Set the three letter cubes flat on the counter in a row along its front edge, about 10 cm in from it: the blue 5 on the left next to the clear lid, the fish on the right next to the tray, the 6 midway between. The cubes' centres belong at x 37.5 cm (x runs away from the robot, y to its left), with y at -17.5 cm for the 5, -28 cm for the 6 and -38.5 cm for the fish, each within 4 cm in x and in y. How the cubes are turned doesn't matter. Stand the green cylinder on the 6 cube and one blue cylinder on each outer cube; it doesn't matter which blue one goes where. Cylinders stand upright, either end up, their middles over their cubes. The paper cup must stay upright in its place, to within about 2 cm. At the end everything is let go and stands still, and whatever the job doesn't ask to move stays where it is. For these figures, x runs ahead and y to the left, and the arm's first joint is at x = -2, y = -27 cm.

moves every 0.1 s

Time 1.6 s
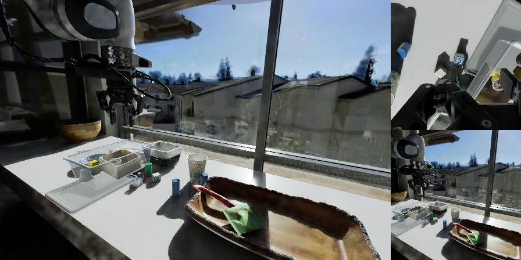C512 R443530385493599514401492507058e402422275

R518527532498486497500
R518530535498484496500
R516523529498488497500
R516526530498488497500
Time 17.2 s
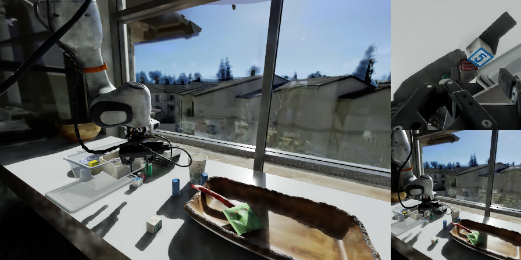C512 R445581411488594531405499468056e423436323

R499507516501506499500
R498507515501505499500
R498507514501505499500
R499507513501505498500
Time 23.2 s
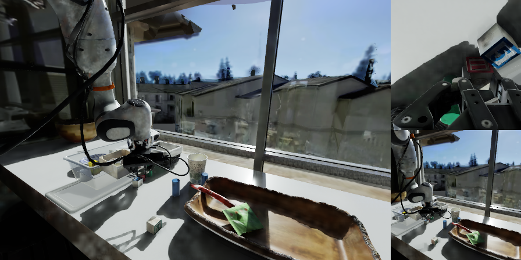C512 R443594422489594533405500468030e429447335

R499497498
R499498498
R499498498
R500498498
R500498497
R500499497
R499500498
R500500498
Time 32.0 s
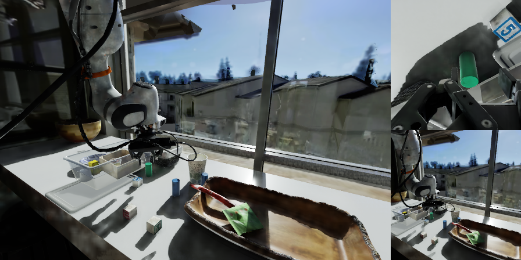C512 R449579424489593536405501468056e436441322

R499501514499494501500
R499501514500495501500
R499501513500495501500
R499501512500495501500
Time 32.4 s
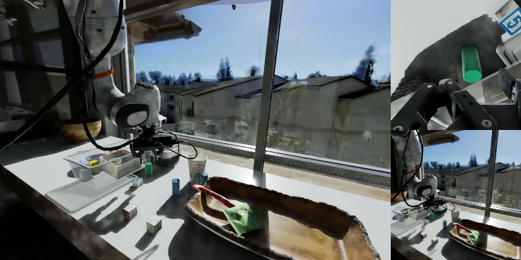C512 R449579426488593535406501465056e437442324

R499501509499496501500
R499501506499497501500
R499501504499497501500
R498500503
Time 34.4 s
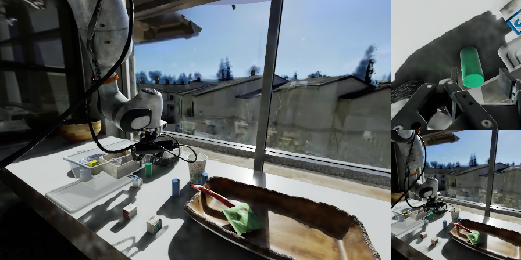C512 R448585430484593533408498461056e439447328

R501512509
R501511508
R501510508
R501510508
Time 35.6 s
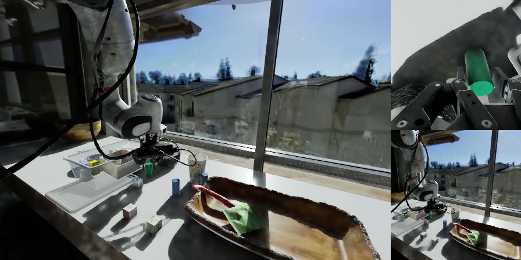C512 R448590433485593534408500461037e440451332

R500501499500501500460
R499500499500501500469
R499500498500501500471
R499500498500500500471
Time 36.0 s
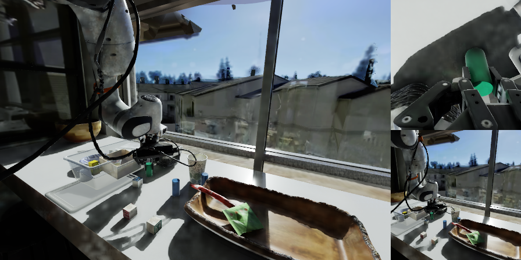C512 R448590433486593535408500462029e440451332

R499500498500500500471
R499500498
R499500498
R499500498
R499500498
R499500498
R499500498
R499500498
R499500498
R499500498
R499500498
R499500498
R499500498
R499500498
R499500498
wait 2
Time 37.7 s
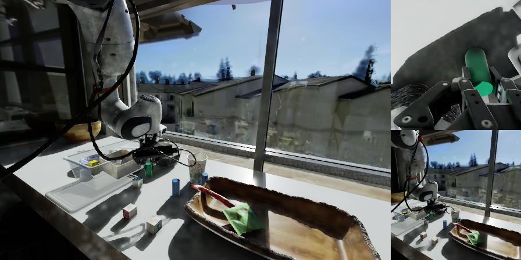C512 R448590433486593535408500462029e440451332

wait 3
R502491497
R503483493
R505472485
R507462479
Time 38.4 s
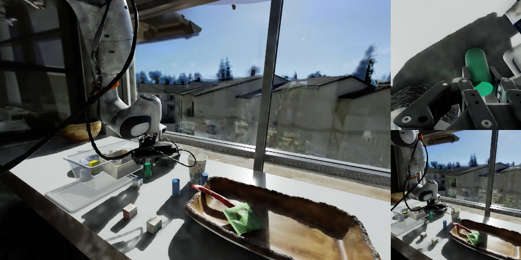C512 R448588430485593534407499463029e441449329

R508458470
R507458462
R506463459
R504469455
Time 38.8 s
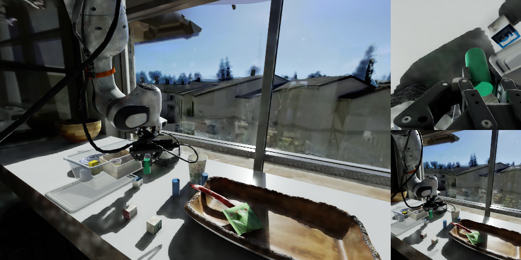C512 R449580420485593535407499463029e439441319

R504473454
R503476454
R504479454
R505480454
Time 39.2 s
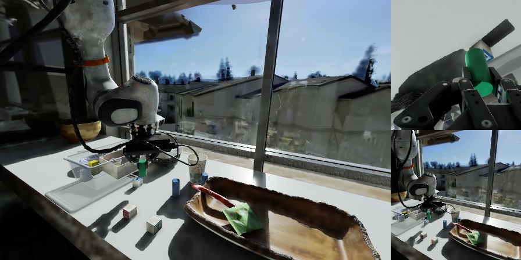C512 R449576405484593534407497463029e436434309

R505482454
R506483454500499497490
R506485455500499497490
R507486456500498497490
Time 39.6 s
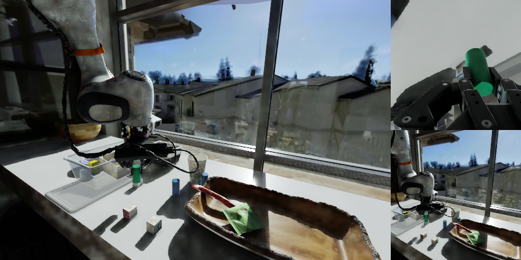C512 R449574390483592534407497463029e429429301

R507488457500498496490
R508489458501498496490
R509490460500498495490
R511496467500498494490e431495518
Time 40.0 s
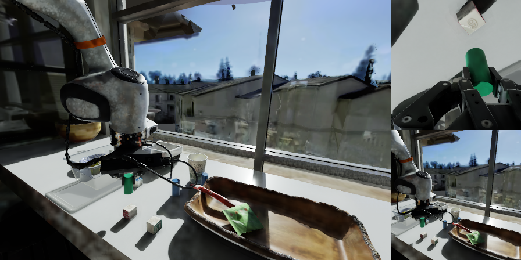C512 R448575373481592534407494464029e414424301

R512499477500497493490e462498510
R509501488502497494490
R505501498504497497490
R506502507505498497490
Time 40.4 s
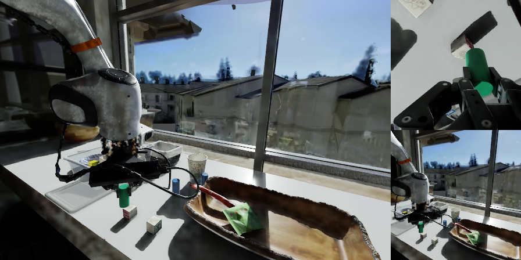C512 R450578363484594531407497463029e408424303

R507503514505499498490
R506503520505499498490
R504504523505498499490
R504504523505498500490
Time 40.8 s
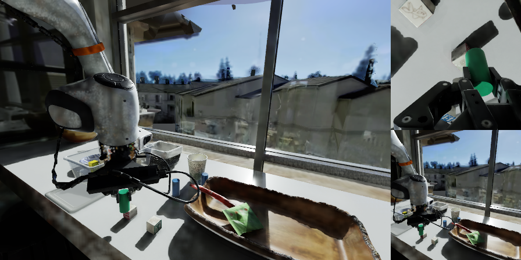C512 R450581361486594530407499463029e416425301

R504504523505499500490
R505504522505500500490
R505501522505500500490
R506498522504500500490
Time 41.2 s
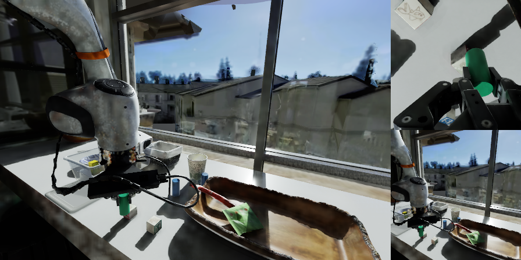C512 R450583362486594531407498463029e424426298

R500500500500500500490
hold
R500499500
R500498500
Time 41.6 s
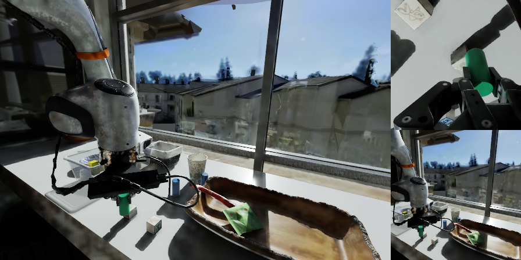C512 R450583362486594531407498462029e424426298

R500497501
R500496501
R500495502
R501494503
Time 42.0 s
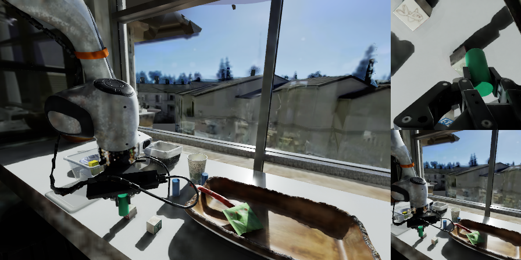C512 R449583361485594531407498463029e423426298

R501493504
R502492505
R503492507
R504492509
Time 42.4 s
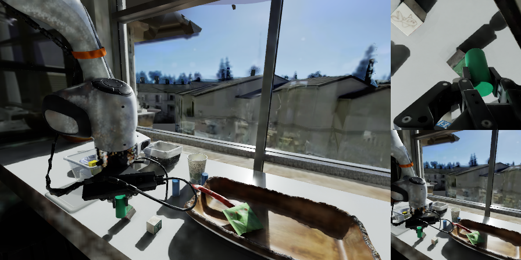C512 R448583359485594529407496463029e420425299

R506492512
R507491514503500499490
R508490516503500499490
R508491516503500499490
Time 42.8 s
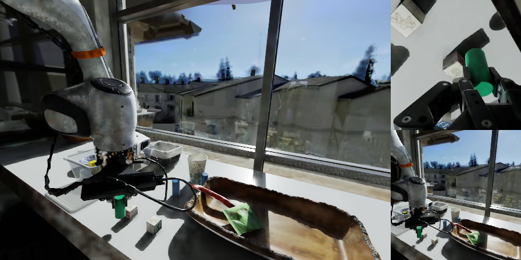C512 R448583359485594529407496463029e419425299

R507492514503499498490
R504495509
R501498504
hold
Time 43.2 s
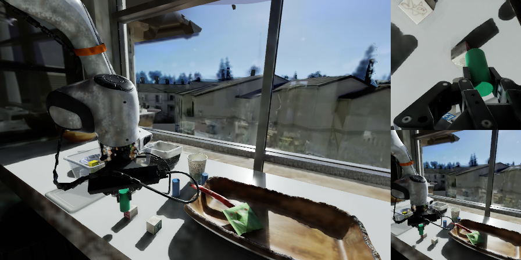C512 R450581362486594531407499463029e417425300

R499501498
R499501498
R499501498
R499501498
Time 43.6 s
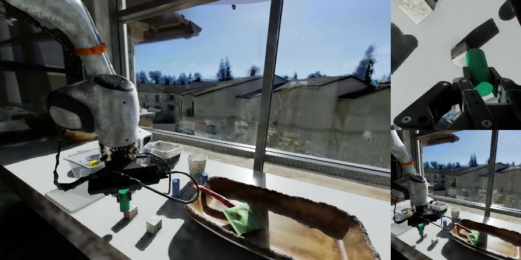C512 R450581362486594532407499462029e417425300

R499501499
hold
R500499501
R501498503
R501497504
R503497506501500500490
R504496509
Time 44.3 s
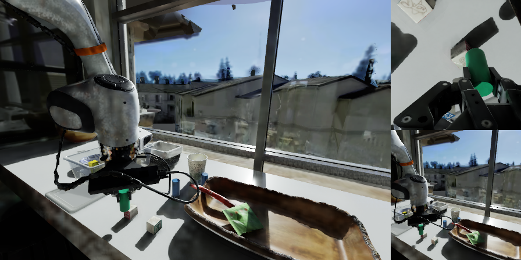C512 R450580363486594532407499462029e417425300

R504497509
R504498511
R504499512502500501490
R503500511
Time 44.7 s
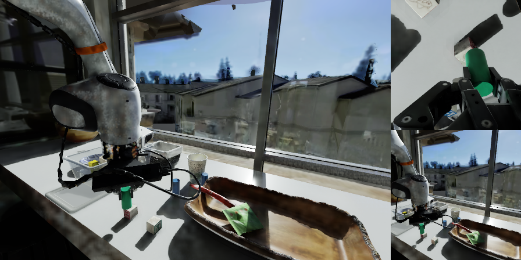C512 R451580364486593533408499461029e417425300

R503503510
R503505509
R503507508
R501508508
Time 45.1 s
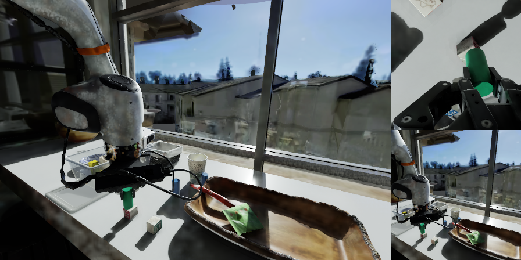C512 R451580365485593533408499461029e421425299

R500508507
R500508507
R500506507
R500505507
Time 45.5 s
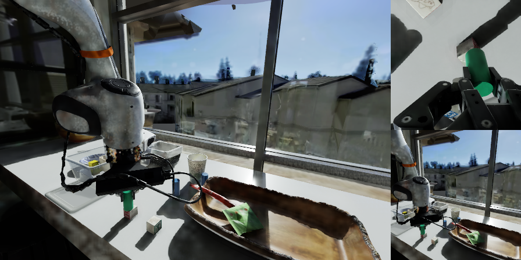C512 R451582365485593534408499461029e426427297

R500503507
R501503506
R501502506
R501502506
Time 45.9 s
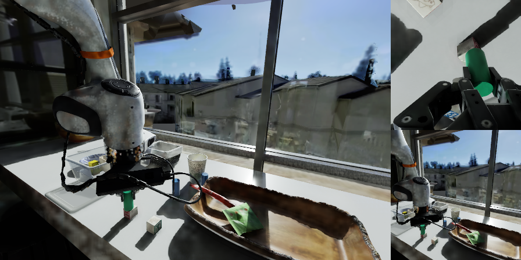C512 R451582366485593534408499461029e428427297

R500502505
R500502504
R500502502
R501501500
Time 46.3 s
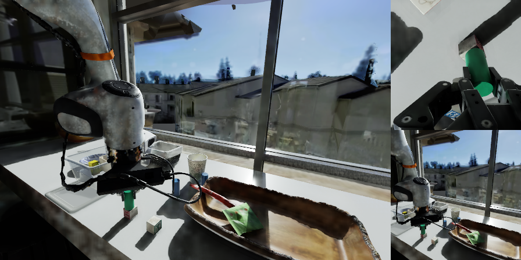C512 R451583367485593534407499462029e430428297

hold
hold
hold
hold
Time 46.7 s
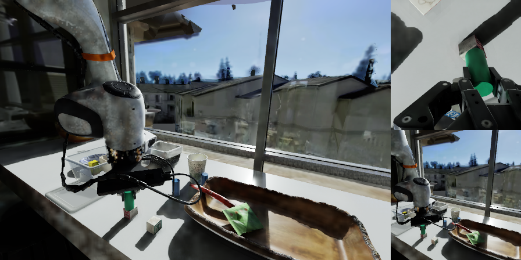C512 R451583367485593534407499463029e431428297

R500499499500499499537
R500499499500499499537
R500498499500499499537
R500497499500499499528
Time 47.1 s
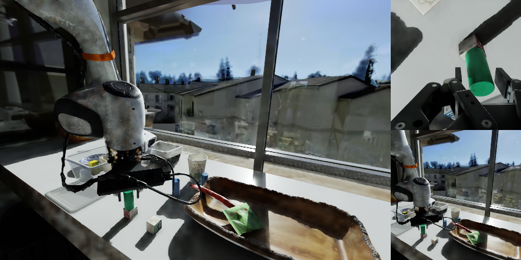C512 R451583367485593534407499462052e431428297

R500494499500499499518
R501492499500500499509
R501489499
R499487499
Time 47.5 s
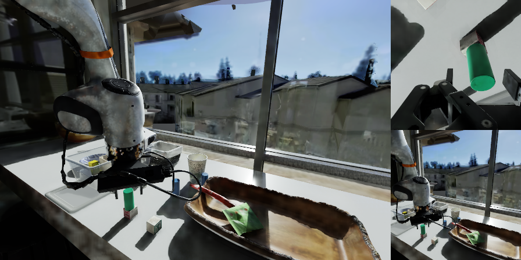C512 R451581368485593535407500462066e428427297

R498486500
R499485501
R499485502
R499485503
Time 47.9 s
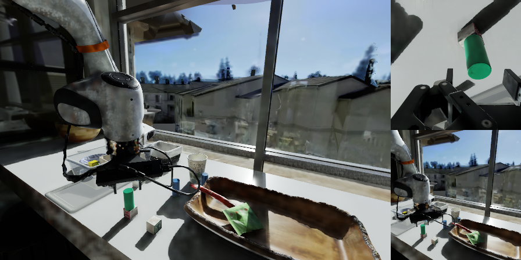C512 R450578369485592535407499463066e417425300

R499486505e447497516
R499486507e452499514
R497486511
R495486513
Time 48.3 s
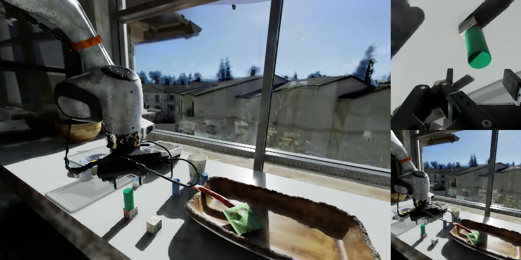C512 R449575371485593534408500461066e407424303

R495487513
R496489511
R496490510
R496492509
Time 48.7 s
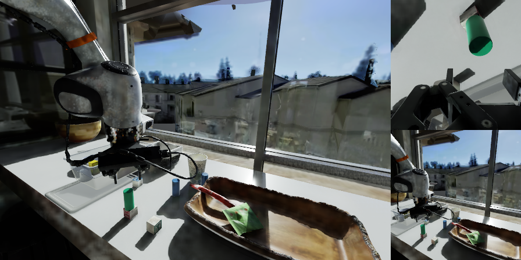C512 R448572374486593533408500461066e401424305

R497494507
R497495505
R498496503
R497497503
R498497503
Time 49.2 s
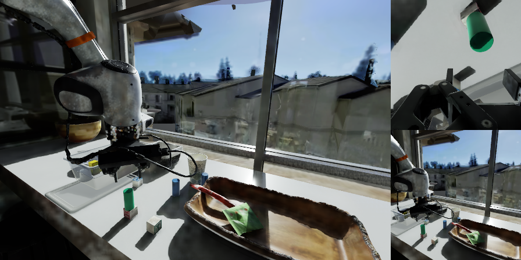C512 R448572375486593533408501461066e400424305

R498497503
R498497502
R499497501
hold
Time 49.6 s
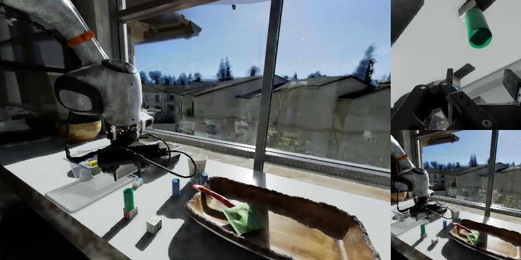C512 R448571376485593534407499462066e399424305

hold
hold
hold
hold
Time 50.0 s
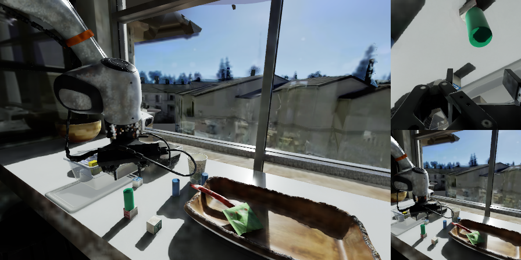C512 R448571376486593534407500462066e397425305

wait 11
R499500503e505499499
R498497507501497501500e507499497
R496493515501495501500e510498495
R495488523502492500500e514498493
R492483532503490501500e518497491
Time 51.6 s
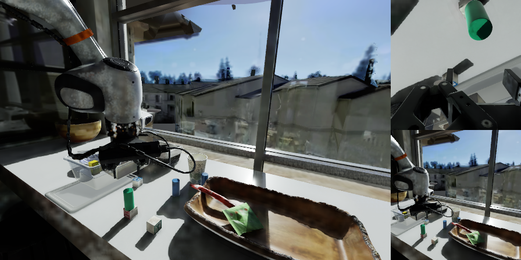C512 R446569379484593534409500458066e399424304

R490481538503488501500e523498491
R488481541503486501500e528498492
R487483542502485501500e533500495
R487488541501484501500e537502499
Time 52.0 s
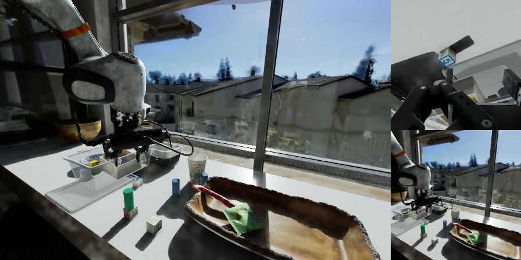C512 R442563389479592534416501445066e404424302

R487494540500483501500e540505505
R488501537498482500500e541508512
R491508535497482499500e540511519
R493516532495482497500e536514526
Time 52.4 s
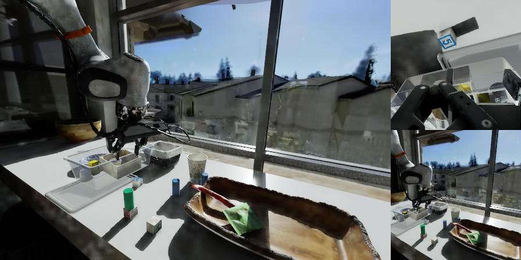C512 R438563399476593528428502431066e413425304

R496523529493482495500e531516532
R498529526492482493500e525518537
R502532523491483491500e519520540
R506534520491484489500e512521541
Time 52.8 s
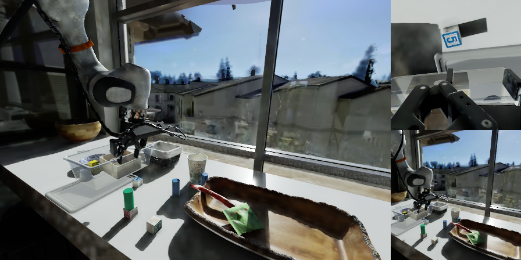C512 R436570405479596516442501418066e419429313

R510534517491484488500e506521541
R512532516491485487500e501520539
R514529515492486487500e496519537
R514525514493487487500e494518533
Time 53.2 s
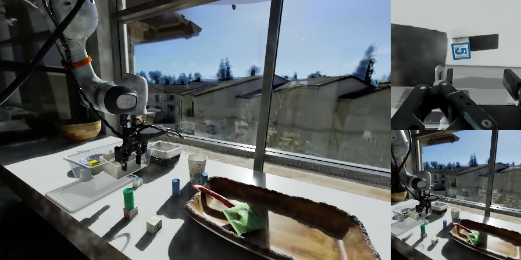C512 R438578407488599507454500411066e419433322

R514521512494489488500e493516528
R513516510495491490500e493513522
R511511508496494493500e495510516
R509507506498497495500e498507510
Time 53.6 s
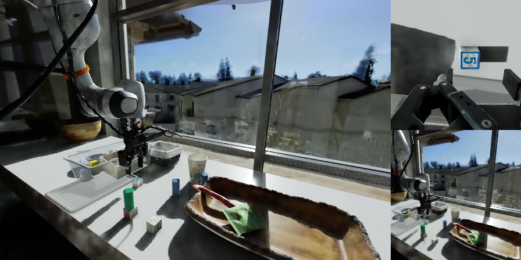C512 R441583410498600501464500407066e417437328

R507504504498499497500
R506502503
R505502502
R504502502
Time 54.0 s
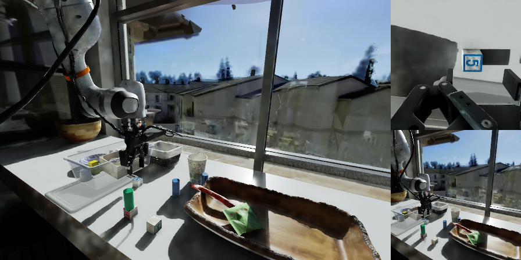C512 R442583410499600500464500407066e416437329

R503502502
R501502501
hold
hold
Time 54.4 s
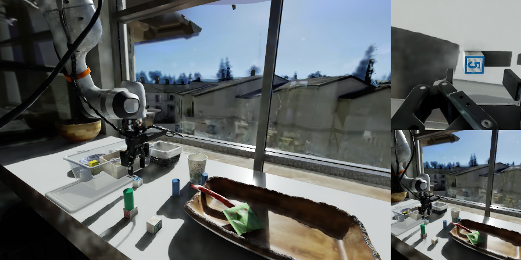C512 R442583411500600499464499407066e417438330

hold
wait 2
R500509499500499500492
R500518499500499500492
R501520499501499500494
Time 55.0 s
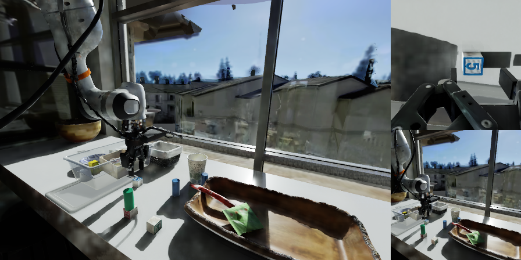C512 R442585410500600499464499407058e417438330

R501522501
R502521503
R502519504
R502516505
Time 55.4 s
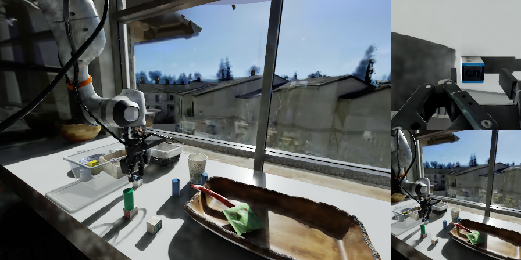C512 R442591409500600498464498407058e418441334

R503511505
R502509505
R502509505
R502510504
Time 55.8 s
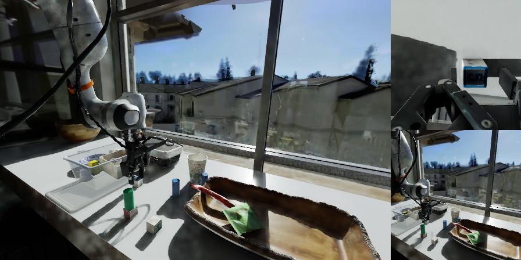C512 R442594410500600498464498407058e418443336

R502511504
R502509504
R502506504
R502504504
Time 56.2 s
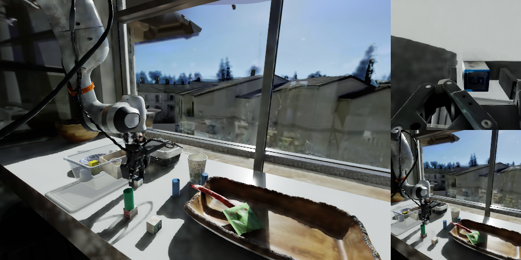C512 R442596410500600498464498407058e419444337

R502502504
R502501503502499500460
R501501501501499500460
R501500500500499500460
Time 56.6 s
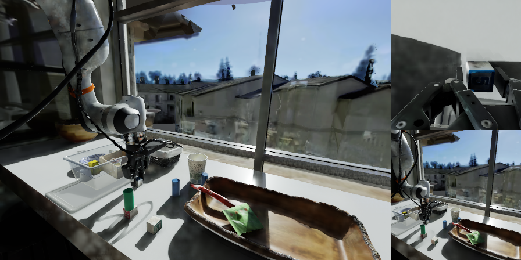C512 R442596411500600500465500406039e419445337

R500500499500499500460
R500500499500500500466
R500500499500500500470
R500500499500500501470
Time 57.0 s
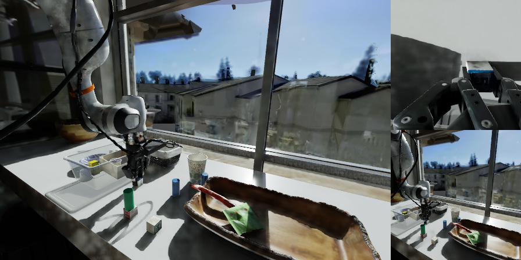C512 R443596411500600500465500406030e419445337

R500500499500500501470
hold
hold
R497500500
